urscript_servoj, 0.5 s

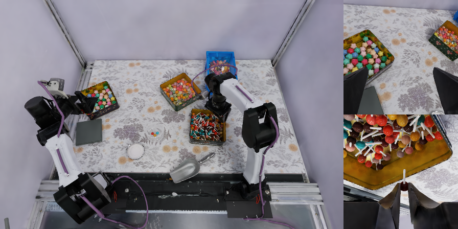R joints 19 114 93 -74 3 -27, 317 -217 89, -5 -7 -100, 73 -68 1, 12. L joints 36 60 50 -10 52 1, 318 377 268, 93 -29 -21, -23 -94 26, 98. Camera -157 3 960, 50 2 -87, 1 -100 -2
servoj([0.3387, 1.9862, 1.6265, -1.2829, 0.0499, -0.4687]) # right
rq_move(225) # right
servoj([0.6253, 1.0495, 0.8789, -0.1734, 0.9125, 0.0099]) # left
rq_move(1) # left

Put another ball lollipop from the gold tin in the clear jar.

servoj([0.3382, 1.9695, 1.6596, -1.3240, 0.0256, -0.4793]) # right
rq_move(242) # right
